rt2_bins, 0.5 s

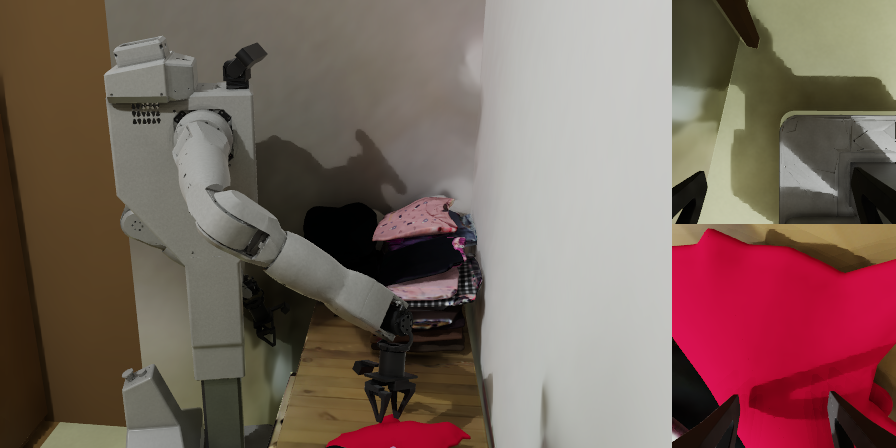R 400 -695 104, -12 -33 -94, 83 49 -28, 55. L 172 242 -208, 37 0 -93, 0 -100 0, 89. Base. Head -16 47. Camera 123 -1966 1026, 12 93 -34, 99 -13 0

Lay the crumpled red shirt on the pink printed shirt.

0 126 125 117 128 129 129 96 128 128 128 128 128 128 3 128 128 128 128 128
